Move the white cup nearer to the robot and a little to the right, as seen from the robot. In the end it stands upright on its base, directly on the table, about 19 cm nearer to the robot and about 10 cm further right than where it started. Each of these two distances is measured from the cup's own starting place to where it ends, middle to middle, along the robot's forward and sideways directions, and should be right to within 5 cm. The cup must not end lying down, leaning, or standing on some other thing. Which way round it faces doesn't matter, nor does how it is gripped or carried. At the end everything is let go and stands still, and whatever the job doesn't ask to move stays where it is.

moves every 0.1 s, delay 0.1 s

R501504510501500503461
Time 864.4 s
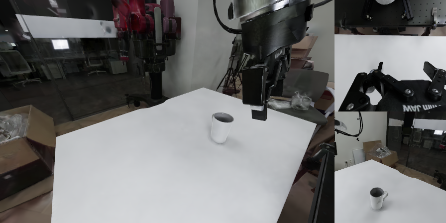C530 R547533307533594494427521435089e617421251

R501508521502500505461
R503513534503500507464
R506518543503499507473
R508516539502499506483
R508518540502498505492
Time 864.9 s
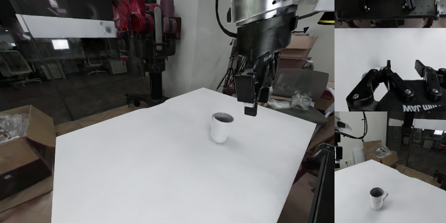C530 R547537318525597496425517437049e616421254

R507519542503498505500
R506519543503498505500
R506521545503498505500
R507523546503498505500
R506523545502498505500
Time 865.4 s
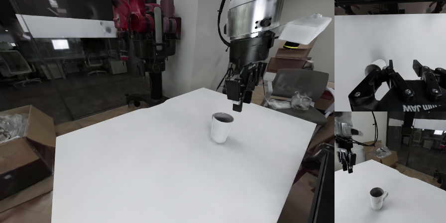C530 R547543332518598500424514437050e613421260

R506524545502498505500
R505525546503498505500
R504524545503498505500
R503525543503498505500
R503524540503498505500
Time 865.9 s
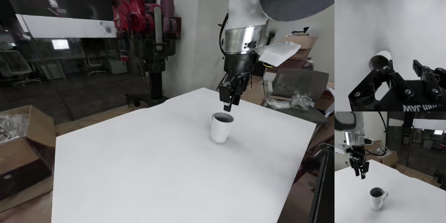C530 R549553346510599503423510437050e608422270

R502522536502498505500
R502515527502498503500
R502513523
R501511520
R501511519
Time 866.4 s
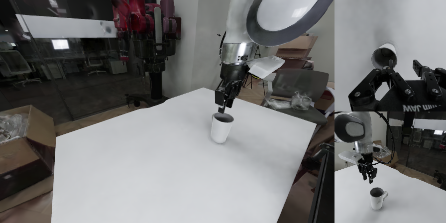C530 R549560354506600504422507437050e605424277

R502510518
R503507515
R503507514
R503506514
R503506514
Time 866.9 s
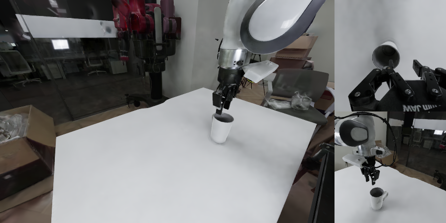C530 R549563357506600504422507437050e603425282

R503507514
R503506513
R503504511
R503502509
R503500508
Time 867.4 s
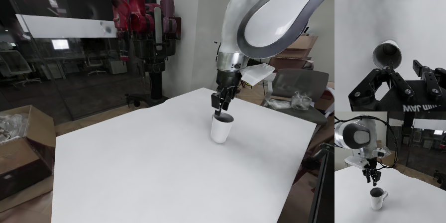C530 R549565359506600504422507438050e602426284

R503499508
R503499507
R502500505
R501501502
hold
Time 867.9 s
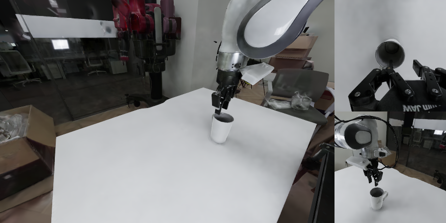C530 R550565361506600505423508436050e602426284

hold
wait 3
R499507497
R498514495
R498524494
R498529493
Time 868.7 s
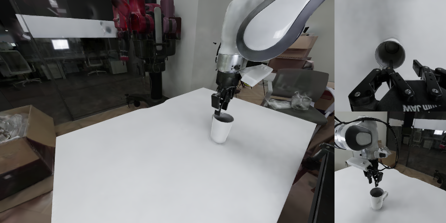C530 R550567361506600505424508435050e601427286

R499529493
R499520494
R500516495
R500512496
R500511497
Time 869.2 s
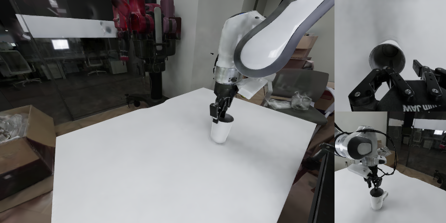C530 R549576360506600505425508434050e598430291

R500511497
R500508496
R500508496
R499508497
R499509497
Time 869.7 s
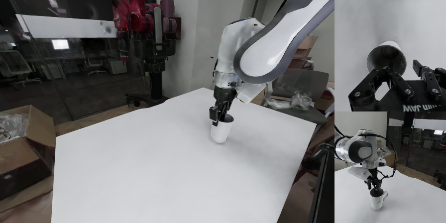C530 R550579360506600505425507434050e597431293

R499508497
R499505497
R499502497
R499500498
R499500498
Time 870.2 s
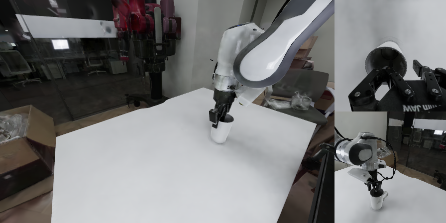C530 R550581360506600505425507434050e596432294

R499500498
R499500498
R499500498
hold
hold
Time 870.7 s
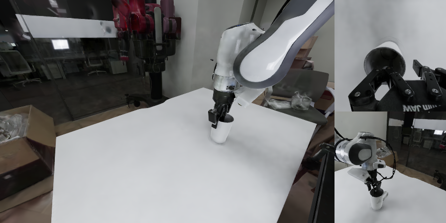C530 R549581359506600505423508436050e596432294

hold
hold
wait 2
R501500499500499500460
R501500499500499500460
R500500499500499500460
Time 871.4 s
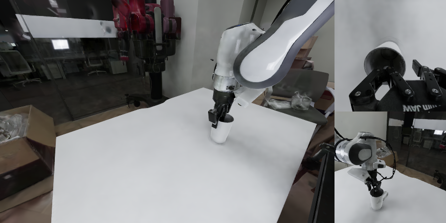C530 R549581359506600505423508436033e596432294

R500499499500500500462
R500499499500500500471
R500499499500500500481
R500499499500500500490
R500499500500500500495
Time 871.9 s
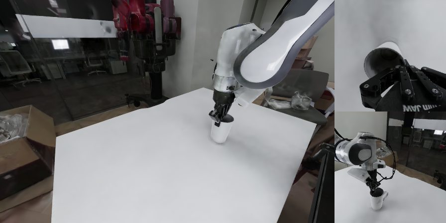C530 R549581359506600505424508436005e596432294

R500499499500500500495
R500499499500500500495
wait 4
R501493499
R501487499
R504478498
R507469497
R507472497
R506477497
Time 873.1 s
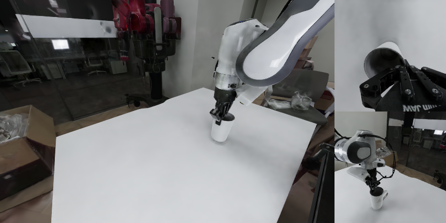C530 R550577359506600507423509436005e597430292

R505485497
R503490498
R502493499
R502493500
R501493501
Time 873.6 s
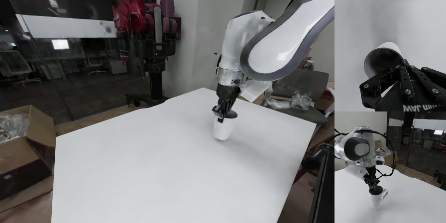C530 R551575358507600506423509437005e599429289

R500493502
R499495502
R499498502
R498500502
R499502501
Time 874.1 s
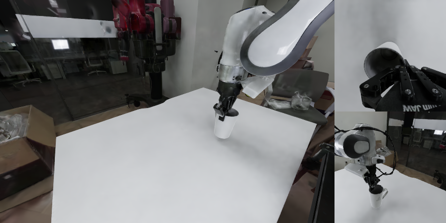C530 R551573358506600505424508436005e600428288

R499502501
R499502501
R499502501
R499502501
R499503501
R499503501
R499503501
R499502501
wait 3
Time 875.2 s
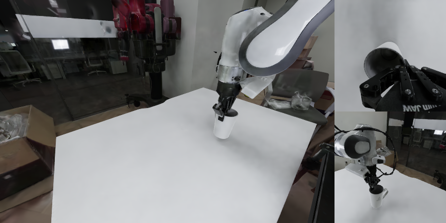C530 R551574359507600505424508436005e600428288

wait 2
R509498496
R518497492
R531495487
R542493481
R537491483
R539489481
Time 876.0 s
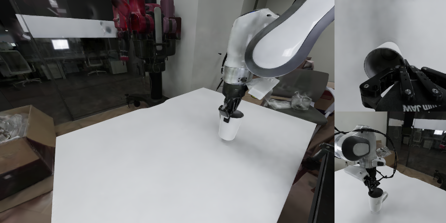C530 R560574356508600503423508436005e602427286

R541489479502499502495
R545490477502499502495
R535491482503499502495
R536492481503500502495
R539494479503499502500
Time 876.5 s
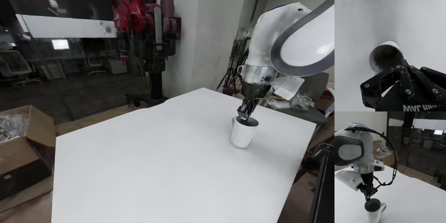C530 R573572351508600503423508436000e608424279

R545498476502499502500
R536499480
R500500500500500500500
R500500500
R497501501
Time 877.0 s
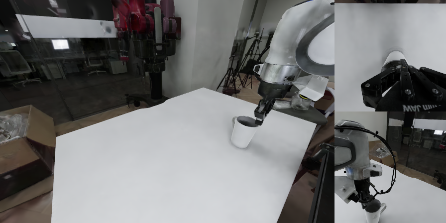C530 R581571349507600504424508436000e612422274

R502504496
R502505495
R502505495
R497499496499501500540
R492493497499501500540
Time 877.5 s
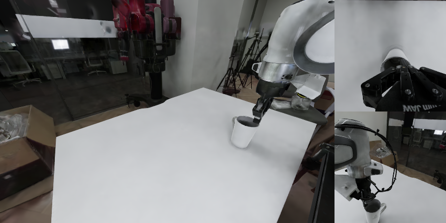C530 R581570349507600504424508436003e612422274

R481494500499500500540
R471496502500500500538
R472508501500500500530
R478519499499502500521
R486524498499502500512
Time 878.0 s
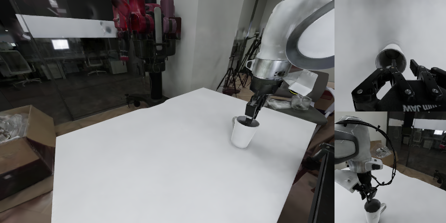C530 R574569350507600504425508435046e610423275

R491526500
R493525502
R495522502
R496519502
R497515502
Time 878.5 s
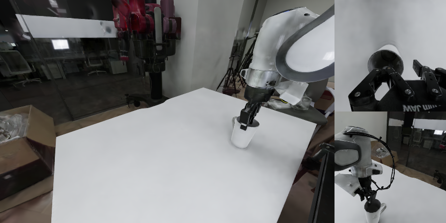C530 R572577349507600502424507435050e607424282

R497513502
R498513502
R498513502
R499514502
R499511502
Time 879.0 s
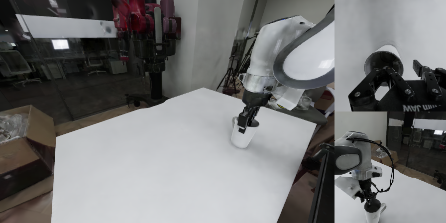C530 R572580349507600502424507435050e605426285

R499509503
R499506503
R499505503
R499504502
R500504502
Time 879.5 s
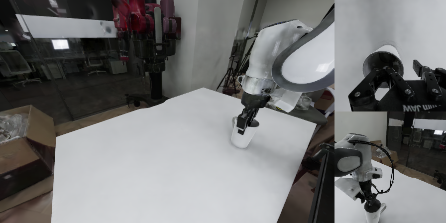C530 R572581350507600502424507435050e605426287

R500504501
R500503499
R499502498
hold
hold
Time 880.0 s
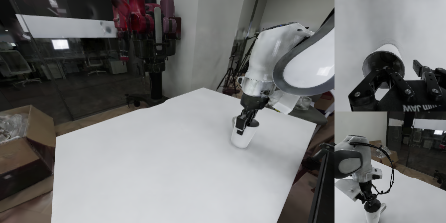C530 R571582350507600504423508436050e604427288

R501499499
R502499499
R502499499
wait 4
R500498500500500500460
R500498500500500500460
R500498500500500500460
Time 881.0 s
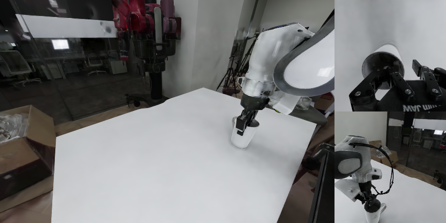C530 R572582350507600504423508436038e604427288

R500498500500500500462
R500498500500500500472
R501499500500500500481
R501499499500500500490
R501501498499500500495
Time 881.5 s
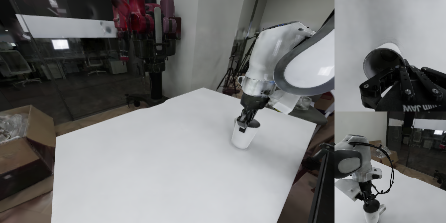C530 R572582350507600504423508436006e604427287

R501500499500500500495
R500500499500500500495
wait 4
R501494499
R501488500
R504479499
R506471499
R505473499
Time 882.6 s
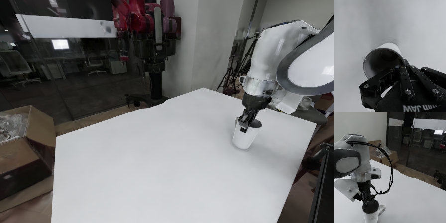C530 R573580349507600504423508437006e605426285

R504479500
R501486500
R500491500
R499493501
R499494502
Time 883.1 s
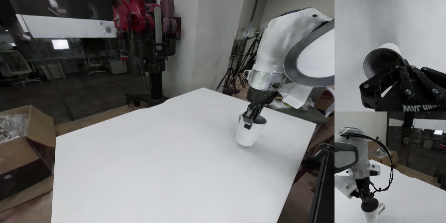C530 R574576348507600505423509437006e608424280

R498494503
R498495504
R498497504
R499499503
R499500502
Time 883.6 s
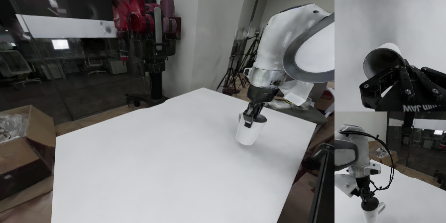C530 R574574349507600504423508436006e608423279

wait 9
R508499496
R517497492
R530495486
R541493480
R537491481
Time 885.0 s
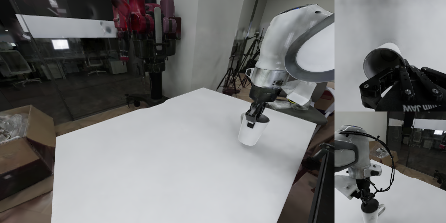C530 R581575347508600502423507436006e611423277

R539491479
R539493478
R540495478
R536501480503499502495
R530505484504499502495
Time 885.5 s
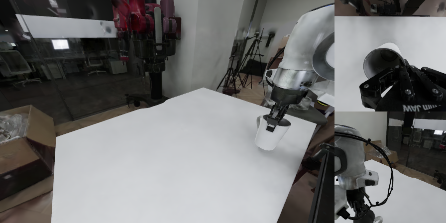C530 R593574341508600500422506437006e615421271

R523507488504498501495
R515510492504498501495
R509511495504498501495
R505512498503498501495
R503511499503499501495
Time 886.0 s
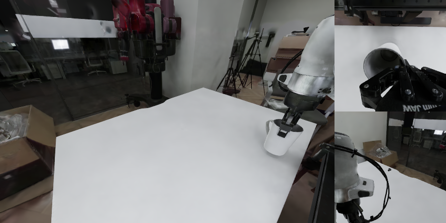C530 R599577337508600501423507436006e616421271

R501511500
R501511500
R500511500
R500511500
R499511501
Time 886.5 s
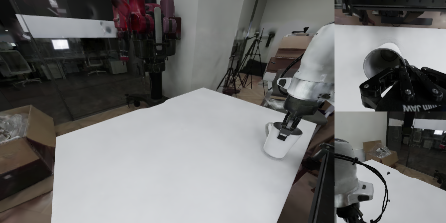C530 R600581337508600502424507435006e615422275

R499508501502501501495
R498505502502501501495
R499505501
R499505501
R499505501
R499505501
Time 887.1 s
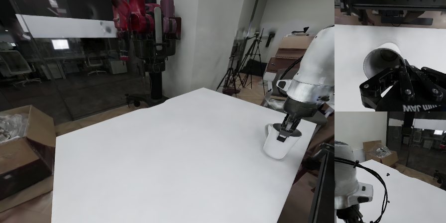C530 R600582337508600502424507435006e615422277

R499504501
R500504500
R500504500
R500500500
hold
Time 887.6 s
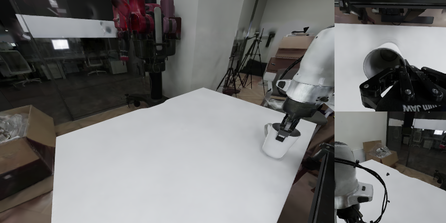C530 R599582338507600503424508435006e615422277

hold
hold
R500500500500500500540
R500500500500500500540
R500500500500500500540
R500500499500500500534
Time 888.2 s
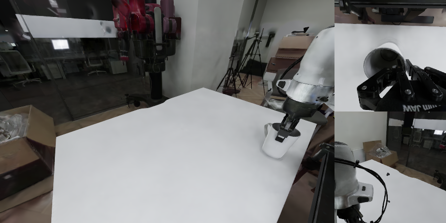C530 R600582338507600503424508436025e615422277

R499500499500500500525
R499500499500500500516
R499500499500500500508
hold
hold
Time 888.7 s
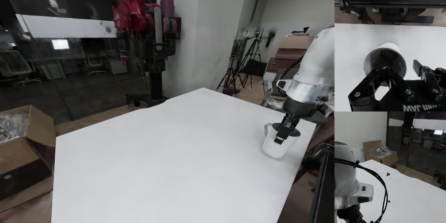C530 R600582338507600503424508436050e615422275

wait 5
R499492499
R499483499
R500470499
R500457497
R500445496
R500437495
R499439494499497501500
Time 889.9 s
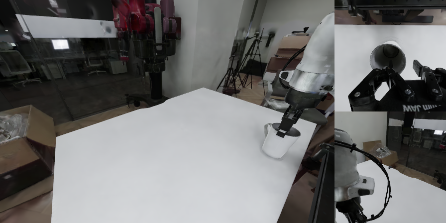C530 R600571339509600504422509437050e618421264

R499444493499497501500
R499462493499497502500
R498477493499497502500
R498489492498497502500
R498496491497497502500
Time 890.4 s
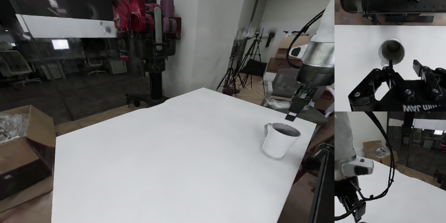C530 R600557340510599506423511437050e624421247

R498498491496498502500
R498497492497498502500
R498497494498498502500
R499496497
R499497498
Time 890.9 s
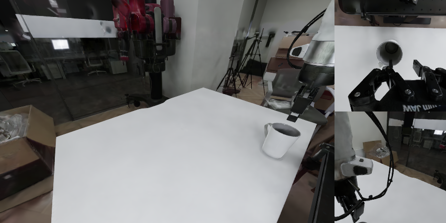C530 R599557338508600503424508436050e625422246

R500499498
hold
hold
hold
hold
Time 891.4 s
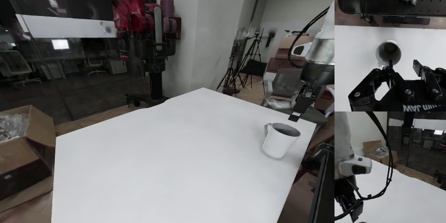C530 R599557337508600503424508435050e625422245

hold
hold
hold
hold
hold
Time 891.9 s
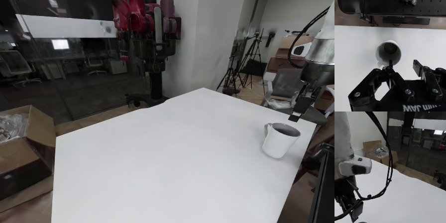C530 R599557337508600503424508435050e625422245

hold
hold
hold
hold
hold
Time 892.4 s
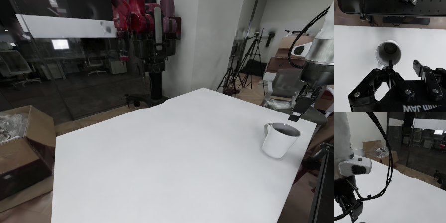C530 R599557337508600503424508435050e625422245

hold
hold
hold
hold
hold
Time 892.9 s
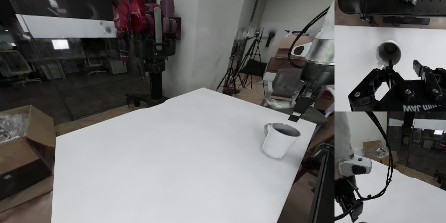C530 R599557337508600503424508435050e625422245

done
